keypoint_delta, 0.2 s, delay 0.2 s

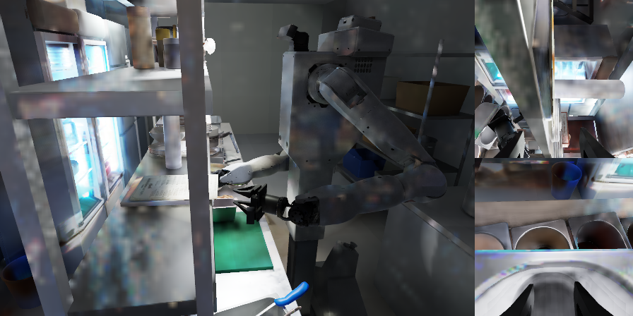R -255 666 1258, -82 55 16, 9 -15 98, 31. L -2 434 826, -90 -1 44, 1 -100 1, 42. Camera 856, 0 34 94, 100 0 0

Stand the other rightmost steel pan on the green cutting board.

R526504477513518438507517517 L501501500500497499501506499
